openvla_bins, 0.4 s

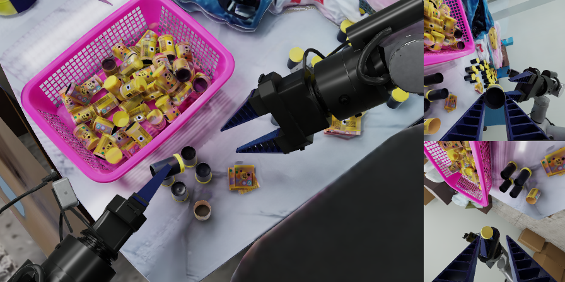R 35 -6 733, -78 33 53, 56 75 35, 42. L -75 46 726, 55 -75 37, 27 -26 -93, 28. Camera 899, 0 -33 -94

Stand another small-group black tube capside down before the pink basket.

164 110 151 193 138 76 106 110 136 148 104 74 154 43
